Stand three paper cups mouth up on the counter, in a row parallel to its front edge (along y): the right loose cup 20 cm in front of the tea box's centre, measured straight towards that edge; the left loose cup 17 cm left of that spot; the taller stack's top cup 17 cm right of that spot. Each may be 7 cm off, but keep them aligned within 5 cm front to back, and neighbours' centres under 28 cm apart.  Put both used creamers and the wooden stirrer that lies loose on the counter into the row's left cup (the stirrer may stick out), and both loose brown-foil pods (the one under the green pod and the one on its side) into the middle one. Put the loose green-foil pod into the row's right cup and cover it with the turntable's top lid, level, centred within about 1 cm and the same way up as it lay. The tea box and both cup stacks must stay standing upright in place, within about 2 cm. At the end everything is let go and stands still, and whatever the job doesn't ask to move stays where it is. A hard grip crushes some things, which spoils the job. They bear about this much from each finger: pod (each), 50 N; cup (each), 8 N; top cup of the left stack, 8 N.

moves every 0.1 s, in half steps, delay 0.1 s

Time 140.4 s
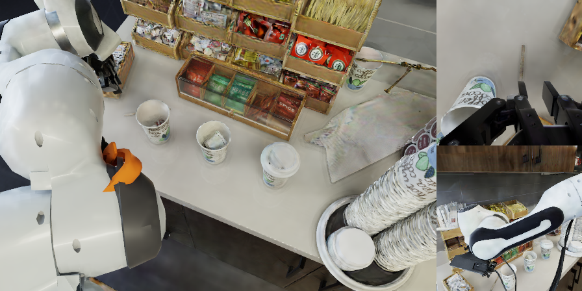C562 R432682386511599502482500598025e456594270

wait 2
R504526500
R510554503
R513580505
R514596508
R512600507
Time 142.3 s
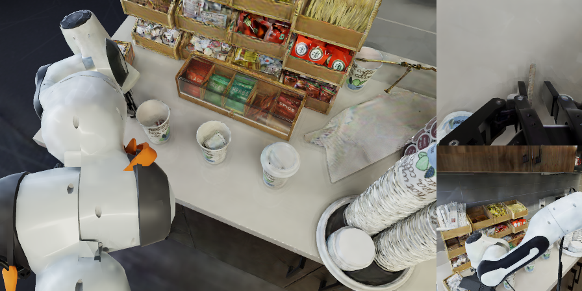C562 R435713387511599500482502598025e457604279

R498510496504500500474
R498508496504500500478
R498508495504500500488
R500508496504500500495
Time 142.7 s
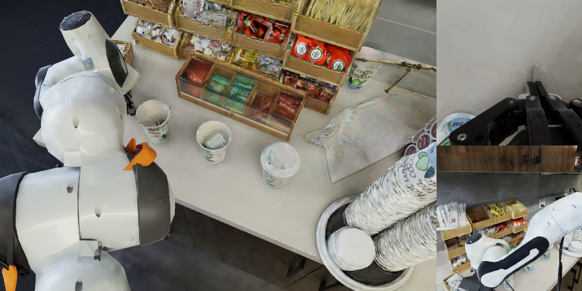C562 R435714387511599501482501598005e457604279

R500508496503500502495
R499468493502500501495
R502428492
R504390489502502505495
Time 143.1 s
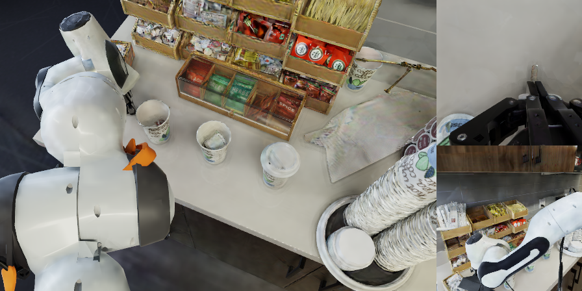C562 R435712388511599502482500598005e457603278

R508360482501506510495
R511348472501510519495
R518348464500512528495
R526356455501514535495
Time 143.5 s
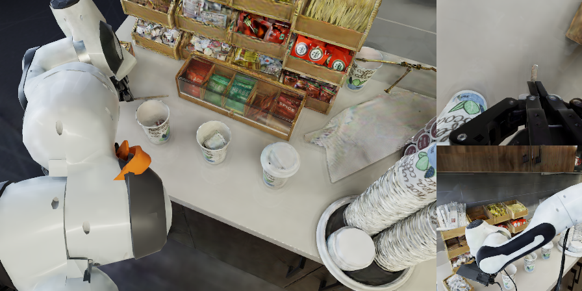C562 R435693389506600505488495599005e458596272

R530364448501514539495
R520406452499508530495
R509446457497502517495
R495480465497498510495
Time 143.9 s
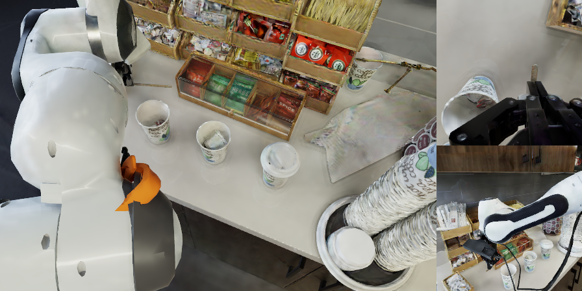C562 R441677386493599508496492600005e462589264

R484498472496496507495
R485500478496496507495
R489496482497496505495
R496492486
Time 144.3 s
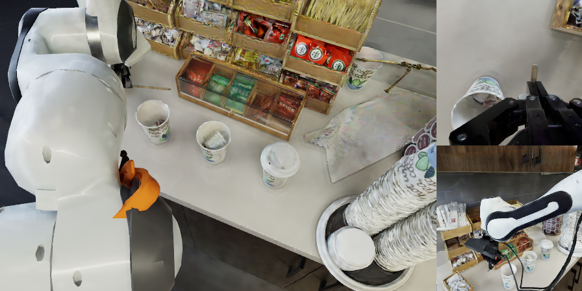C562 R439677384491599506496493600005e462588262

R500490488
R502492492
R501494494
hold
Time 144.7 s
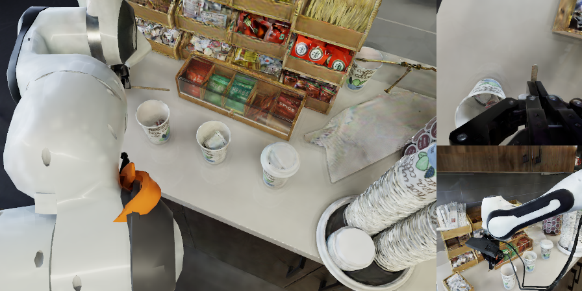C562 R439676383490599506495493600005e462587261

hold
hold
hold
hold
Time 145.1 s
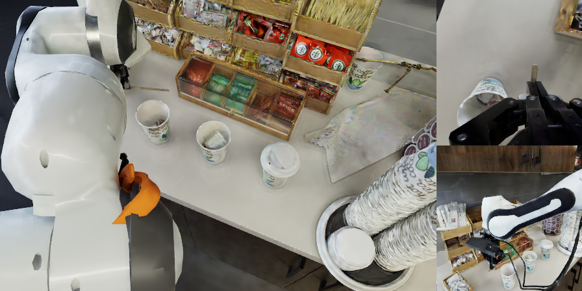C562 R439676382490599506495494600005e462587261

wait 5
R501488498503510515495
R503474495505518528495
R508462493508524539495
R515454490513526542495
R513452485513526542495
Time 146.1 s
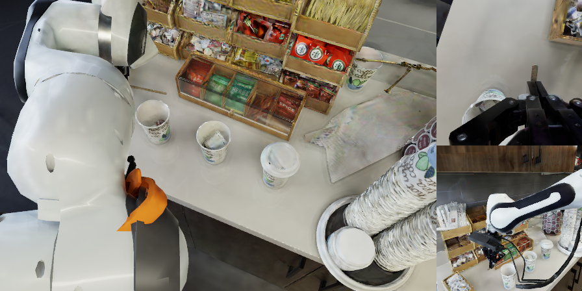C562 R439672382473596508506493600005e464585258

R511456481513526542495
R507460479513528542495
R508464482513528542495
R511468481511530541495
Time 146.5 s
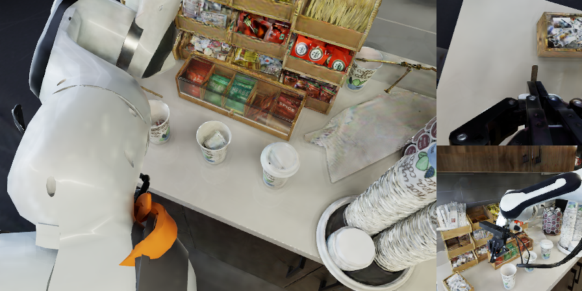C562 R439665380454587516519492598005e466582252

R514470480511530541495
R514474480511530538495
R514476480511530538495
R516486479511532538495
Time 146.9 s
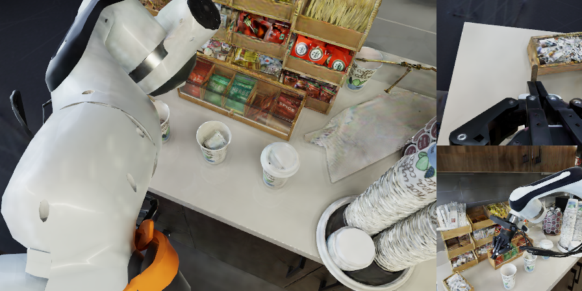C562 R439659378435571529535495593005e467579246

R520494477510532540495
R531522474507526529495
R539546472504520518495
R541564473501514507495
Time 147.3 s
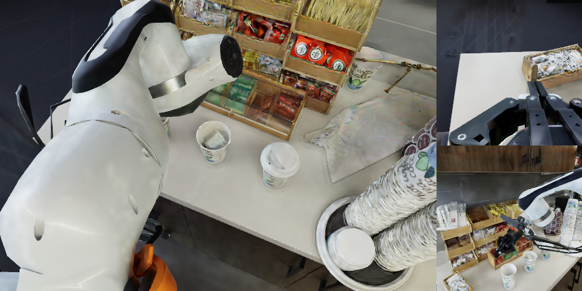C562 R442660376427555539547499588005e467577242

R540570474499510502495
R537568480499506497495
R536566486499506497495
R532556493
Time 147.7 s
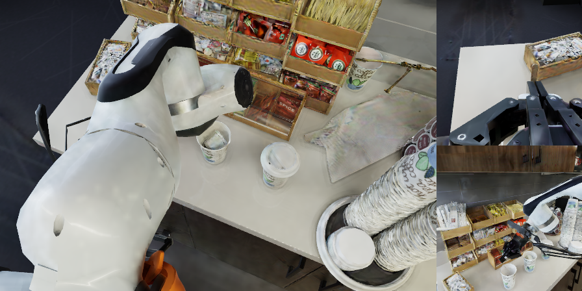C562 R446668372426554540548500588005e468577242

R530548496
R523534499499504497525
R519524504499504497525
R516516504499504497523
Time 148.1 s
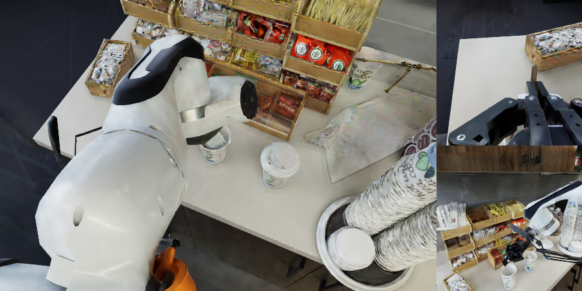C562 R447673370426554541548500588011e469578243

R513514505499506497513
R521482500499506497540
R527452497499506497540
R533420491499504497540
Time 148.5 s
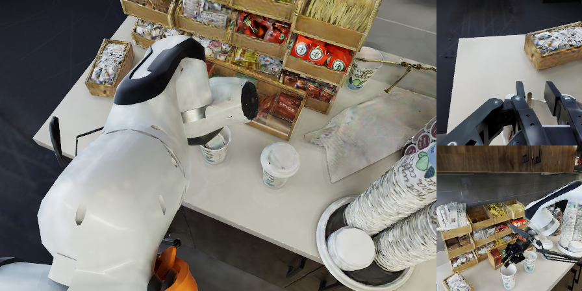C562 R449672371427554541549499587036e468577242

R533396487499504497540
R532388479497502498540
R530390476495500497532
R524424479494500499523
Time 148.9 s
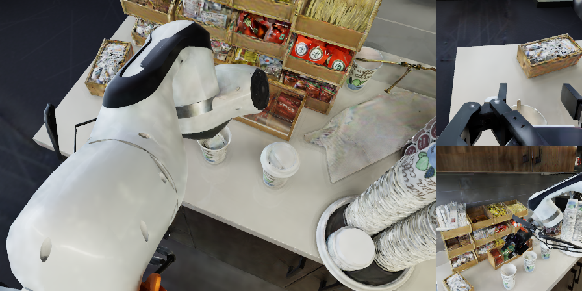C562 R452659370427553544550497587069e466576238

R516458484494500499513
R511488488492500498500
R508504491492500498500
R507506492491500500500
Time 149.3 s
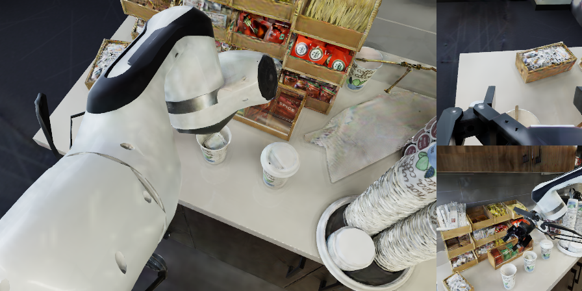C562 R454651369428553544550496586087e464574233

R507506492491500500500
R506504494494500499500
R505502498
hold
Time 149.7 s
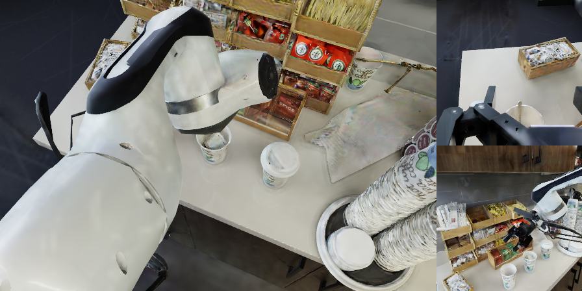C562 R454652368428555542550499586087e464574233

R501496503
R501496503
R501496503
hold
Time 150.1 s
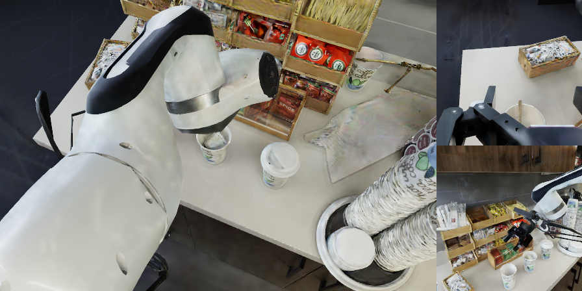C562 R455651368428555542550499586087e464574233

hold
hold
hold
hold
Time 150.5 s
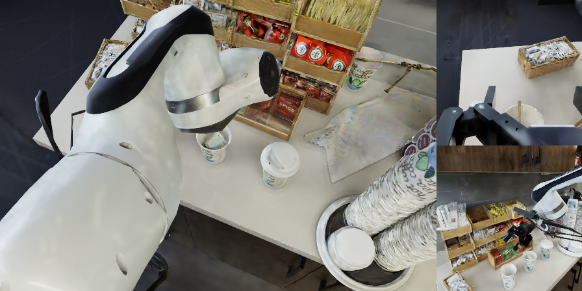C562 R455651368428555542550499586087e464574233

hold
hold
hold
hold
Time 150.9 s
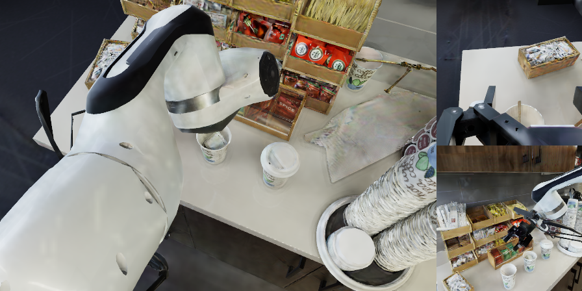C562 R455651368428555542550499586087e464574233

hold
hold
hold
hold
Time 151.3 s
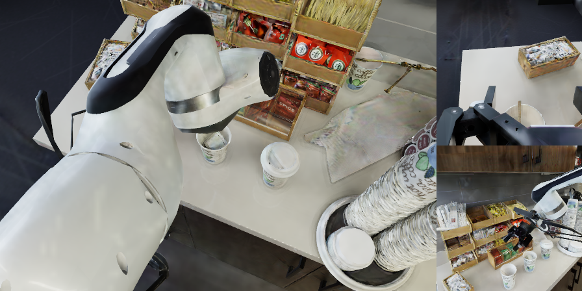C562 R455651368428555542550499586087e464574233

done
